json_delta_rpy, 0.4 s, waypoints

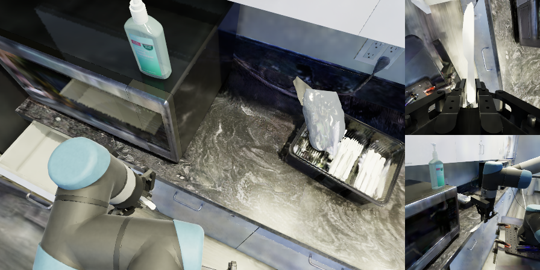R 292 146 362, 11 -10 -99, 90 -41 14, 13. Camera 158 -32 984, 48 11 -87, 23 -97 0

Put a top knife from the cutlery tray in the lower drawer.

{"arm": {"position": {"x": 96.2, "y": 144.1, "z": -72.6}, "rotation": {"roll": 0.7, "pitch": -1.2, "yaw": 6.7}, "grip": 0.00}}
